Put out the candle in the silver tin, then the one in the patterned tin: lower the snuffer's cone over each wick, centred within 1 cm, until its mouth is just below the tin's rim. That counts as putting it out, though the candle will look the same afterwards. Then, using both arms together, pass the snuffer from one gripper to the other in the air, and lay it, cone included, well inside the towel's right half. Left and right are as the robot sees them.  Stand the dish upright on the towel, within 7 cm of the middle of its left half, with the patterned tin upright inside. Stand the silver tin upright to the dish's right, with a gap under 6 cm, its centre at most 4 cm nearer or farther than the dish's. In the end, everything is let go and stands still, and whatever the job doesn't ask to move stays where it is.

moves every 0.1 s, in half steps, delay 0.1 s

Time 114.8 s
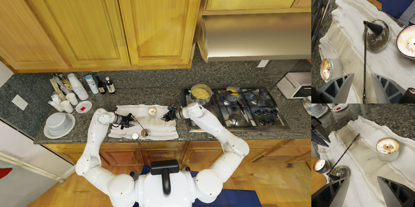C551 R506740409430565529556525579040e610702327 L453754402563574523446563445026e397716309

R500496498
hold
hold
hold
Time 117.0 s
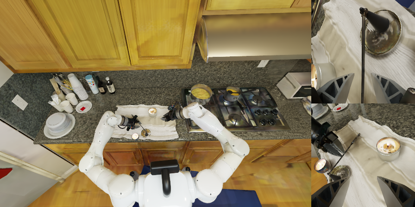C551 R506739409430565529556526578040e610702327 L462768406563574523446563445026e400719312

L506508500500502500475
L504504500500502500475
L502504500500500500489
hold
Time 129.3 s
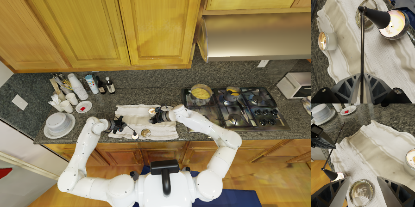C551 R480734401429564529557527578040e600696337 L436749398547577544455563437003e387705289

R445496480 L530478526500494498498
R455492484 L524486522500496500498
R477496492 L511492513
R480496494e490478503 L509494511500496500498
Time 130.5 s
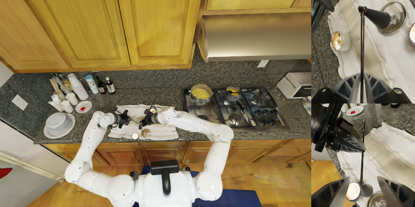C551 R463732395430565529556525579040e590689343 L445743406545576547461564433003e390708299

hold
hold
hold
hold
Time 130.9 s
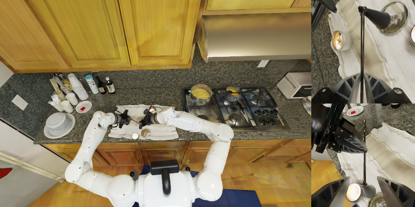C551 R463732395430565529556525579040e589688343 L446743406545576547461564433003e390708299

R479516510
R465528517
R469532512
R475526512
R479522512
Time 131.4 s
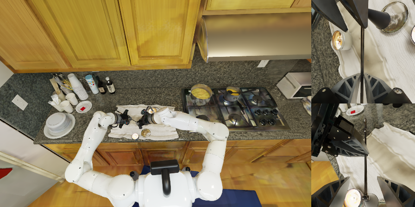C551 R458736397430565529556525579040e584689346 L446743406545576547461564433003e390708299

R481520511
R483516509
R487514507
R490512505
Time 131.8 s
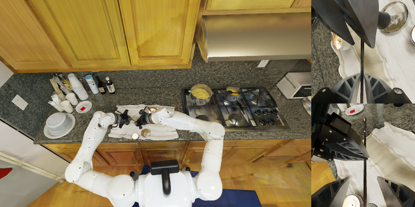C551 R454739400430565529556525579040e580691347 L446743406545576547461564433003e390708299

R490512505
R490512503
R490512503
R494508504
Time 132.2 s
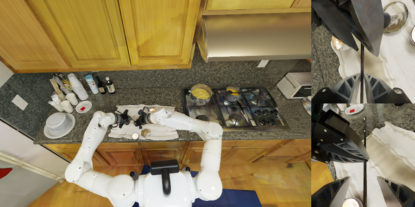C551 R452741401430565529556525579040e578691348 L446743406545576547461564433003e390708299

R498506502500502502460
R500504500500502502460
R502504498500500500476
hold
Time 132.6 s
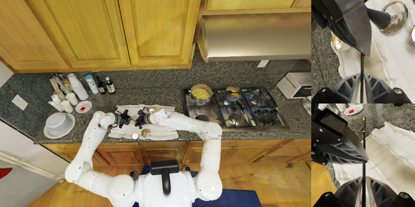C551 R451742401430564530557525578005e578692348 L446743406545576547461564433003e390708299

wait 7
L498500500500500500528
L498500500500500500528
L498500500500500500519
R501498508
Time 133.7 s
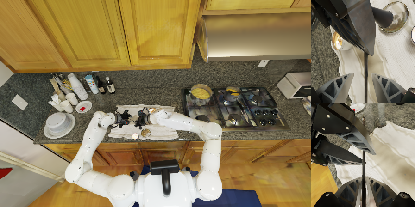C551 R451742400429565529556526579004e578692348 L446743406545576547461564433028e390708299

R501498508
R502498506
hold
L491484489
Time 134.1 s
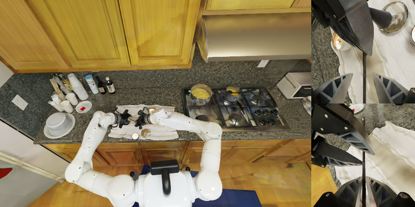C551 R451742401430565529556526579004e578692348 L446743406545576547461564434030e390707299

L482466478
L488472469492496495500
L503490464483490491500
R524502502498508498497 L515512467479486490500
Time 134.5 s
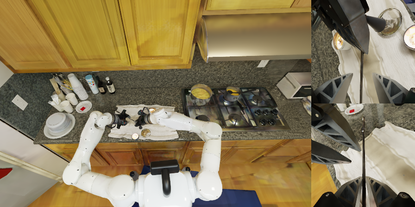C551 R451742401430565530556526578004e578692348 L444739401546577545465562430030e389706297

R546502504498514498497 L522522472479486490500
R564502503498518498497 L524526474479490490500
R570504500498522498497 L522526478481492490500
R566504499498520500497 L519522483485492491500
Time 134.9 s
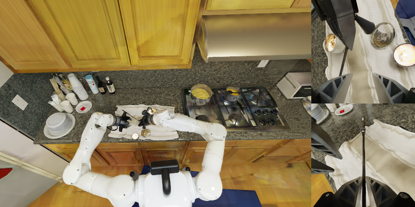C551 R461743402435566537566525571004e584692346 L447742396547580538476553418030e389706297

R564504497496518500497 L517522483485490493500e500492500
R570506502496520498497 L520522481483490493500e500490502
R568504501498520498497 L516520481483492493500
R568504499498520498497 L516522481483492491500
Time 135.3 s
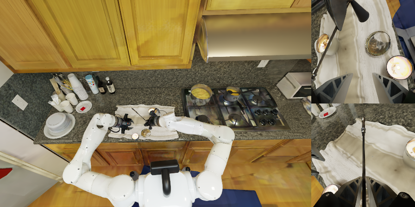C551 R477744403442568546577526558004e595692340 L451747392550581531487543411030e389706297

R572506500496520498497 L520522481483490491500
R570506502496520498497 L518522481485490493500
R570506502498522498497e536512473 L520520481485492493500
R570506500498522498497e534514471 L522522480483492491500
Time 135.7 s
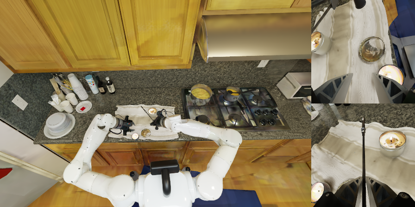C551 R492745404452569554586525545004e602692335 L454750389553581526496533406030e390707298

R566506497496520500497 L520522479483492491500
R566508499496520500497 L518522481485490493500
R570512502496520498497 L519522483485490493500e500494500
R568512501496520498497 L520522481485492493500e500494500
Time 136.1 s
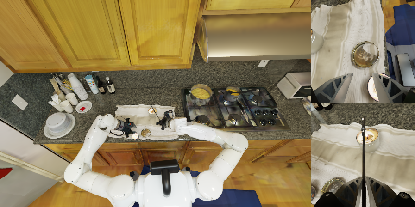C551 R504745404460571558591525533004e607694330 L457754386556580522504524403030e390707298

R552536500498514500497 L514522481483490493500
R534556497498510500497 L516522481483490491500
R527566492496508498497 L515522483485492493500
R514538495 L511514489490496495500
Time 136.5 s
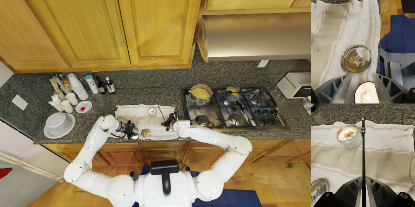C551 R514753405466571561594525523004e611696326 L460758383559579517511512401030e390707298

R506534494 L511510491492496495500
R500534496 L509510491492496495500
R500538494 L509510491492496497500
R500530496 L509510493492496497500
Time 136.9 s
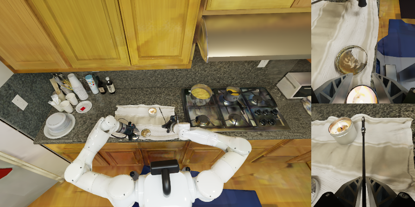C551 R515759405467572562595524522004e612698326 L462760381561578514515506401030e390708298

R500524496 L509508493494498498500
R498522496 L507508492494498498500
R498520498 L506506494
R498520496 L506506494496498498500
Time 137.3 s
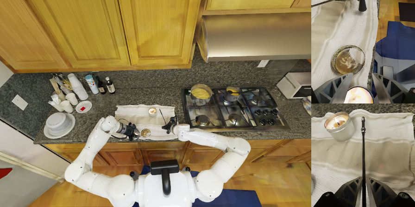C551 R515764405467572562595524521004e612699326 L463761380562577513517503402030e390708297

R498518496 L507506492e498492500
R498516496 L507506492496498498500e498490500
R498510498 L502504496
R498506498
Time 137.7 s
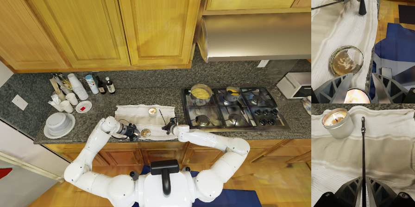C551 R515766405467572562595524521004e611700326 L464762379563577512518501402030e390708297

R498504498
R498504498
R498504496
R500502498
hold
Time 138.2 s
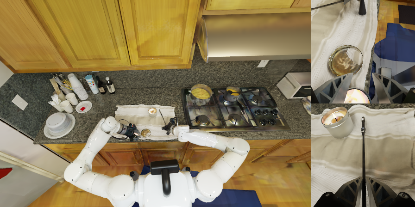C551 R515766405467572561595525522004e611700326 L464762379563577512519500402030e390708297

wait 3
R500500500500500500527 L518520503
R500500500500500500527 L536540507
R504482504500500500518 L544548501
R507464509 L540544501
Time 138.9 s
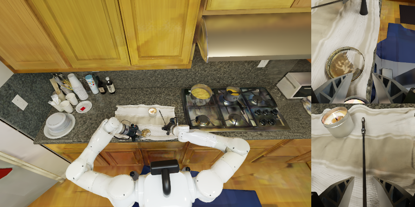C551 R515766404467572561594525522029e612700326 L468767381563577513519500402030e391709299

R509440515 L530536502
R509434513 L522530500
R505452510 L510516501
R504468506 L506512500
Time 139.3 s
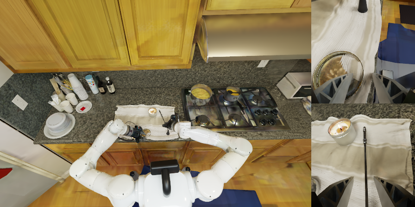C551 R516755406467572561594525522030e612697325 L474773381563577512519500402030e392712302

R502474502 L508512503
R502480504 L506510500
R500492502 L500504500
L498502500500500502471
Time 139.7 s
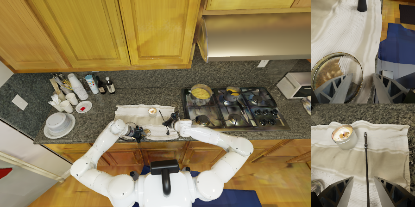C551 R517752406467572561594525522030e612695325 L475774381563577512519500402030e393713303

L498502500500500502471
L500502500500502500485
hold
hold
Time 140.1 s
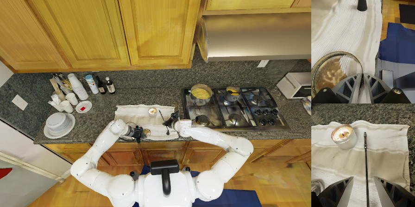C551 R517752406467572561594525522030e612695325 L475775381563577512518500402002e393713303

hold
L496486504
L492476505
L489472509
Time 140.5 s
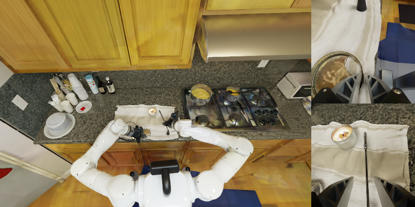C551 R517752406467572561594525522030e612695325 L474773381563577511518499402002e393712303

L491476509
L493486508
L494488506
L494486506
